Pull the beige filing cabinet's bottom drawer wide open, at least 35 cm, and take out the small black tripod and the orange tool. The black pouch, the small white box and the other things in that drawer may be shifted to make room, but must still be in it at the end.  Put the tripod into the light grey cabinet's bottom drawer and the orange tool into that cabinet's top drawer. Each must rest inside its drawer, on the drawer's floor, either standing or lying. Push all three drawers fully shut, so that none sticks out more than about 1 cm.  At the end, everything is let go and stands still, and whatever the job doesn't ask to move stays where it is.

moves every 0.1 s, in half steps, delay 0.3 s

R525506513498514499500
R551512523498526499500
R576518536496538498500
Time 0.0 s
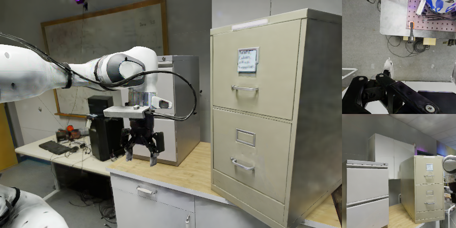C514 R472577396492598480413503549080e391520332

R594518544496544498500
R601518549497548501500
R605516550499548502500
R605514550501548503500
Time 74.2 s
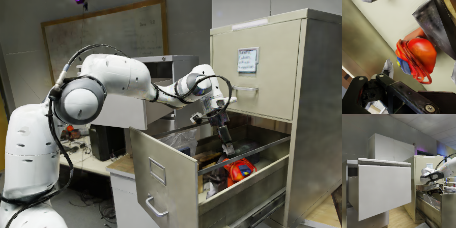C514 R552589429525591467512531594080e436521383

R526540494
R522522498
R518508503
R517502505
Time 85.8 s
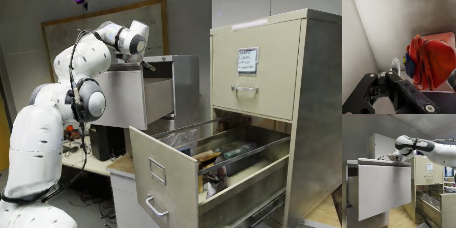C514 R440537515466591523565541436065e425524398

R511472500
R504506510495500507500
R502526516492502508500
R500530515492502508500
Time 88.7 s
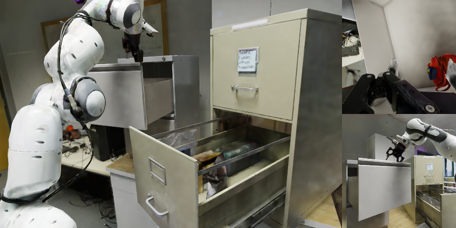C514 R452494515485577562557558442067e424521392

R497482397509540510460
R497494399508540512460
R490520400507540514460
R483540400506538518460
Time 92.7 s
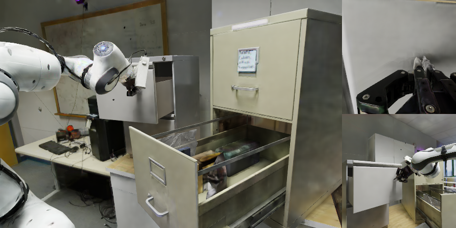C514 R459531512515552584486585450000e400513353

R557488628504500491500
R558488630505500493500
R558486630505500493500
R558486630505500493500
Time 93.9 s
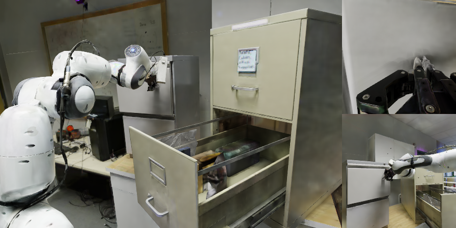C514 R478531550517551584488586450000e423519390

R515486541
R512486533502498494500
R497488497502502496500
R482488464501504498500
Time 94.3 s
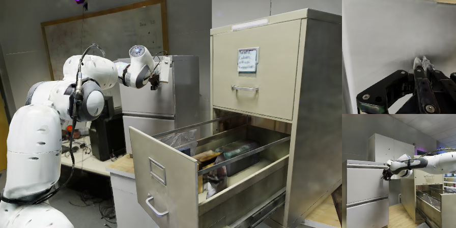C514 R480531556517551584487586450000e426522395

R473490441501506498500
R464492416499512502500
R460496394498516504500
R457500385495520507500
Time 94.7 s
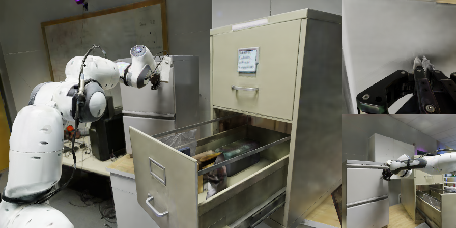C514 R480531555517551584486586450000e426522395

R460504377494526508500
R461508375492530510500
R462512378491530511500
R462516378490532513500
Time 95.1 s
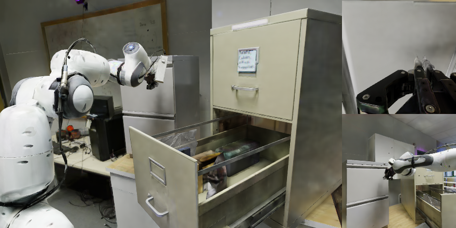C514 R476529543521553582476584451000e419517384

R465516377489534515500
R471516382489536515500
R474514392490534513500
R476514408492528510500
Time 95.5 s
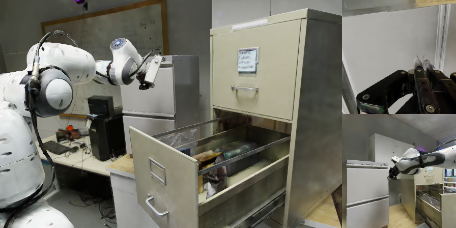C514 R472530531527558577463580453000e413514374

R481512436492520503500
R486512446493516501500
R488510456496514500500
R489510459496512500500
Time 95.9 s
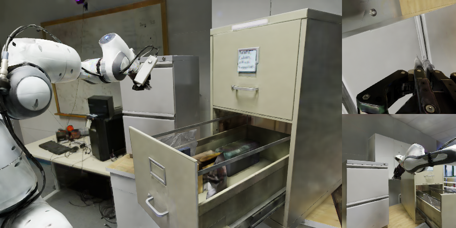C514 R469530516533564570447574458000e406513364

R488508460496510498500
R488506462494510498500
R487504464495510496500
R488504467495510496500
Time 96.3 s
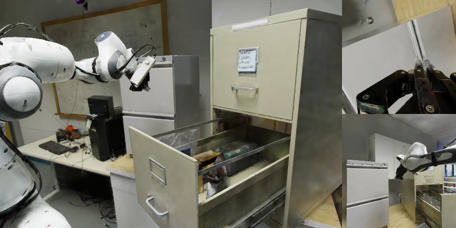C514 R469532512534566567441571461000e404513361

R489504469495508496500
R491504475496506494500
R493504480496504494500
R494504484497502492500
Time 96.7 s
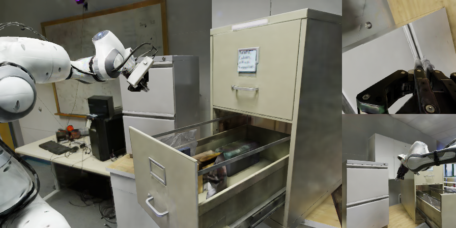C514 R468532509535567565438569463000e402513359

R495504487497502492500
R494502489497502492500
R494502489497502492500
R493500491497500492500
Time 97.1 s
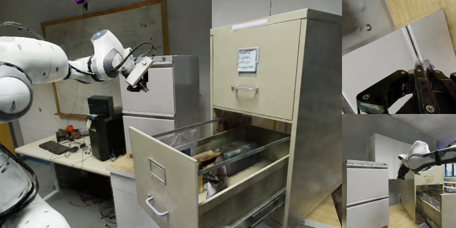C514 R468532508536567565437568464000e401513358

R494500493
R498500495
hold
hold
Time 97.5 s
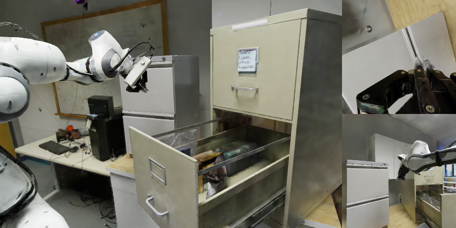C514 R467532507538567564439570463000e400513357

hold
R501500503
R500500504
R500500504
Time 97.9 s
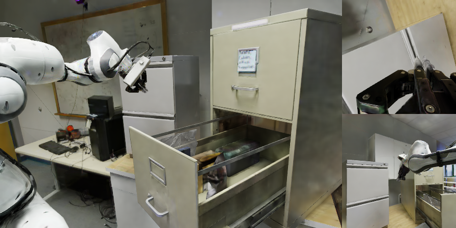C514 R467532506539567563439570463000e399513357

R500500504
R500500504
R500500504
R496502474501512507500
R488504445501524513500
R486504429500528515500
R479502409502532516500
R478504398504536517500
R479506400505534515500
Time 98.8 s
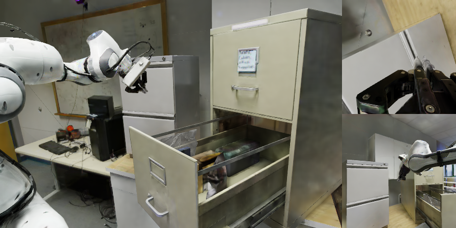C514 R466533502540569561433567468000e397514355

R476508397506534516500
R475512394508536516500
R476512401509534515500
R475512399511534515500
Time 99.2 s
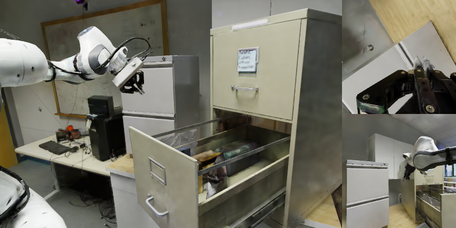C514 R464533490544571555424562480000e390516348

R473512398515536515500
R475512405515534515500
R474514400515534515500e433552437
R473518398515534515500e433556437
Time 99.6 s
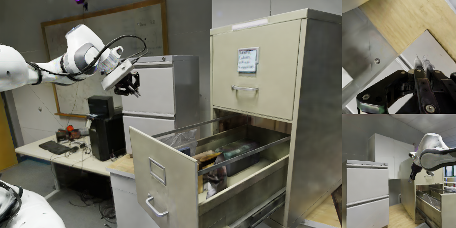C514 R462533477548572550418557497000e381520340

R476518406515532515500
R481518401517532516500
R482520397519534517500
R485520405519530517500
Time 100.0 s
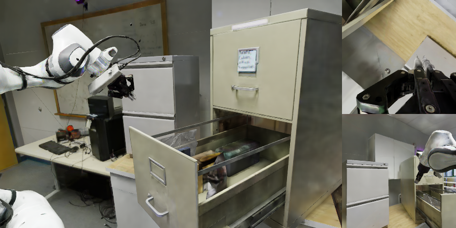C514 R459535464552572546416552515000e372526333

R484524402519530517500
R485528401520532519500
R485528407518530518500
R485530405520530519500
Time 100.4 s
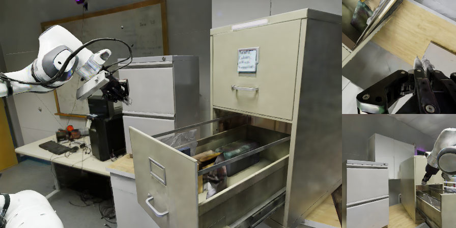C514 R458537452555572542416546530000e366533327

R485532405520530519500
R487532412520528519500
R489536411522528520500
R489538411521528522500
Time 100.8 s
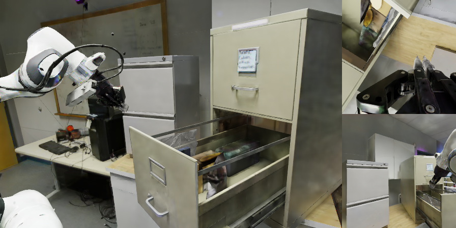C514 R456542438556574538420535549000e358543322

R491538418522526520500
R493542417522526520500
R493546417523526523500
R495546424522524520500
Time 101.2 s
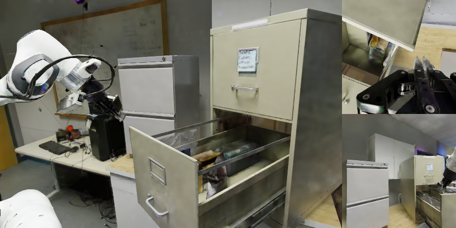C514 R456546426555575536425526562000e352551319

R506554433522524520500
R518564442522524520500e476556494
R524564454520522519500e482544497
R523554475515514515500
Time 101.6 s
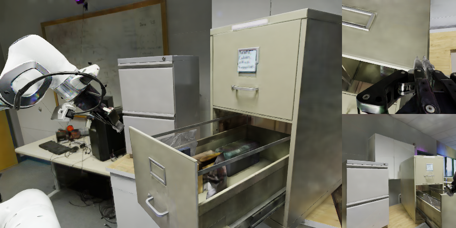C514 R457552415554577534434514574000e347560318

R524540495511506509500
R531522515509502504500
R539508527508500501500
R540502530506498500500
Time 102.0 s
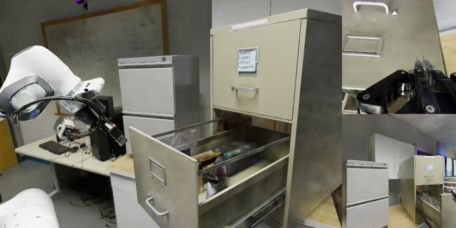C514 R460562407551580533443503582000e345565318

R541498532506498502500
R539496531506498502500
R537496531506498502500
R535494530
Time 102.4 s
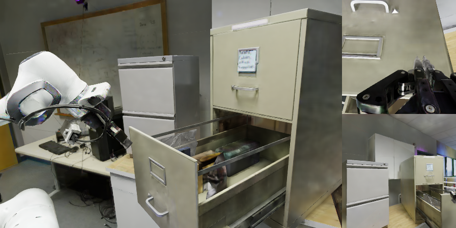C514 R464563410552579533443502582000e345562319

R537492531
R545490538
R555488545
R579488561506496502500
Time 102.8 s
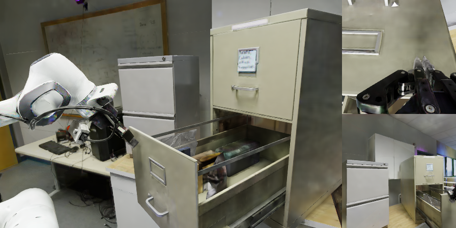C514 R468564412552579533444502583000e347558321

R597488575506496500500
R607486581504496502500
R614486586
R617486588
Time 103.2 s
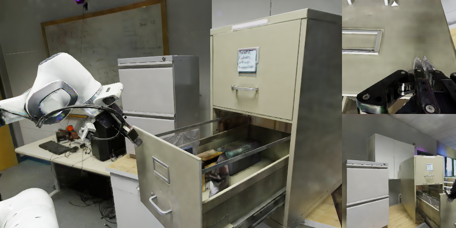C514 R473564415551579533444502583000e350551324

R614486586
R615486587
R615486587
R612486586503496497500
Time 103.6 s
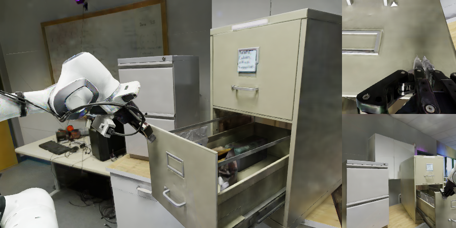C514 R484564424550580533444501583000e358537330

R615486587503496497500
R616486590502496496500
R614486586502494496500
R616486590502494494500
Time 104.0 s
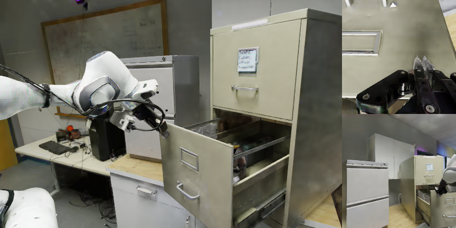C514 R496564432550580534444500583000e369527338

R618486590502494494500
R616486590502496494500
R618486590502496494500
R620486591504496495500
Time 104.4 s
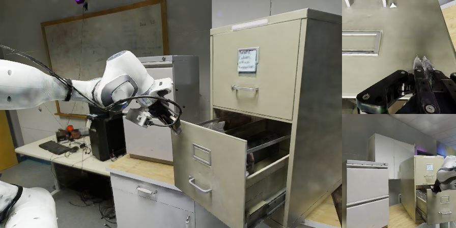C514 R507564439549580534444500583000e380519346

R618486590504496495500
R619486593504496495500
R621486594504498495500
R619486593505498493500
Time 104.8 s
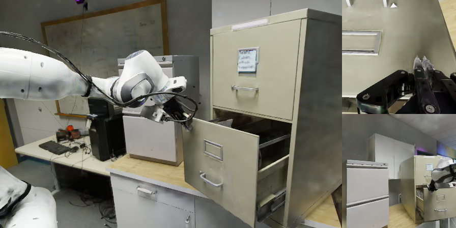C514 R517564446549581533443500583000e390515353

R621486594507498494500
R623486595507498494500
R621486594507498494500
R618486592507500494500
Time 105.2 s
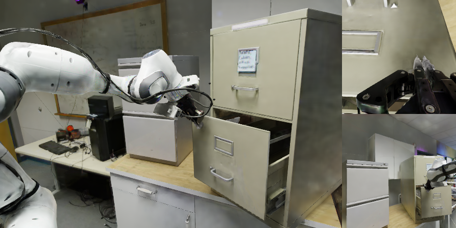C514 R530564455549581533443501582000e404513361

R614486591507500494500
R604486582507500494500
R594486576508498497500
R581486566506498496500
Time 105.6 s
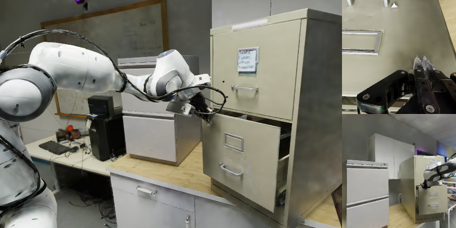C514 R540564462549581533443501582000e415513367

R570486560505498498500
R560486553
R554486548
R543486542
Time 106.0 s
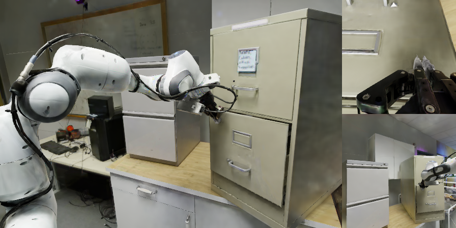C514 R550564469549580534443501582000e425515373

R535486536504500495500
R505484513504500495540
R480480496504498495540
R461478479506498496540
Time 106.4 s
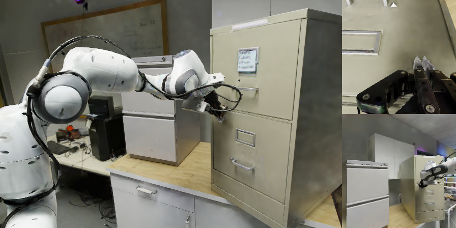C514 R553564472549581533443501582000e429516375

R430454454504500495540
R401434435503500497540
R413442444503498499540
R432464456502498501540
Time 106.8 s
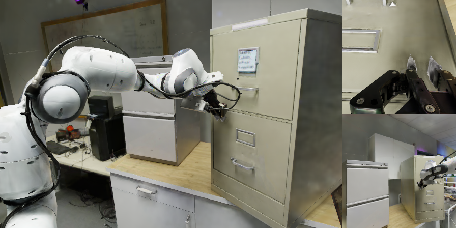C514 R551562471550580534443500582027e425516373

R458492472499496502537
R478510484499496502530
R489514491499496502521
R494510493501496503514
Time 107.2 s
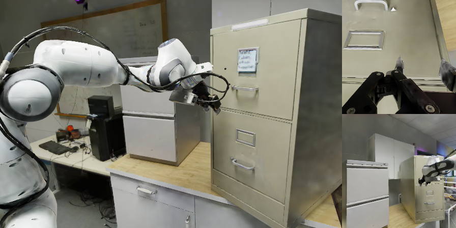C514 R542553465552578535444500583054e417513368

R495502496502496501505
R497496497
R496494498
R497496501
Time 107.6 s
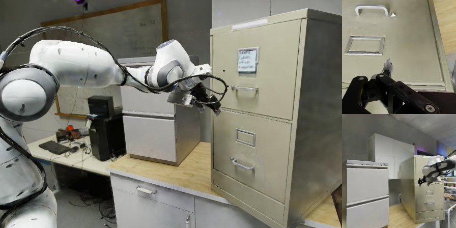C514 R540555464550579535443500582080e415513367

hold
hold
R502500505
R502500505
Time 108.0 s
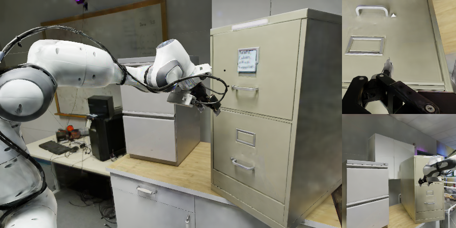C514 R540554463550579535442500582080e414513367

hold
hold
hold
hold
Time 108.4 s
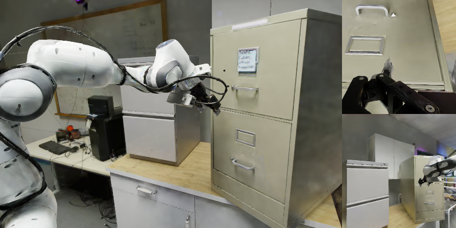C514 R540554463550579536442500582080e414513367

hold
hold
hold
hold
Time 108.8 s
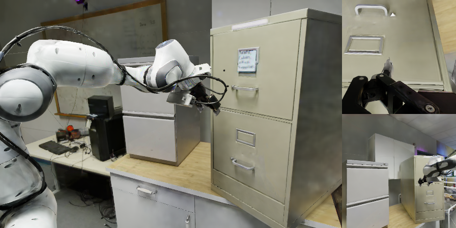C514 R540554463550579536442500582080e414513367

hold
hold
hold
hold
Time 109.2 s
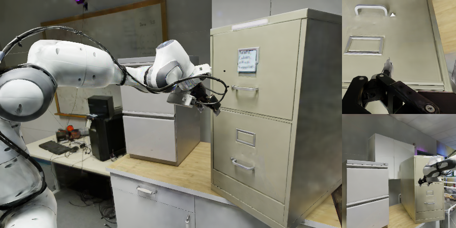C514 R540555464550579536442500582080e414513367

done
